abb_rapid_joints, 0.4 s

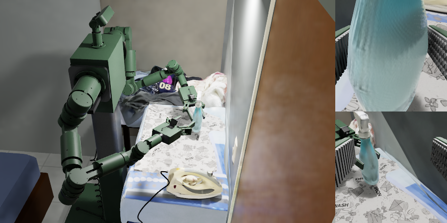R joints 149 -23 4 120 11 6 -124, 443 -178 283, 47 86 -19, 87 -49 -3, 69. L joints -94 -113 96 -112 -38 82 59, 494 70 131, 38 -86 -34, -92 -40 -1, 62. Camera 497 -1560 1283, -9 82 -56, 99 10 0
T_ROB_R: MoveAbsJ [148.6,-22.7,4.5,120.5,11.4,6.4,-123.9], vmax, fine, tool0;
T_ROB_R: g_MoveTo 69.3;
T_ROB_L: MoveAbsJ [-93.8,-112.7,95.8,-111.8,-38.2,82.0,58.9], vmax, fine, tool0;
T_ROB_L: g_MoveTo 62.3;

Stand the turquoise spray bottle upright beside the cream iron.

T_ROB_R: MoveAbsJ [165.6,-28.7,-8.8,106.2,-1.9,27.7,-106.7], vmax, fine, tool0;
T_ROB_R: g_MoveTo 68.9;
T_ROB_L: MoveAbsJ [-86.5,-119.5,111.8,-111.1,-25.9,73.8,54.5], vmax, fine, tool0;
T_ROB_L: g_MoveTo 48.6;
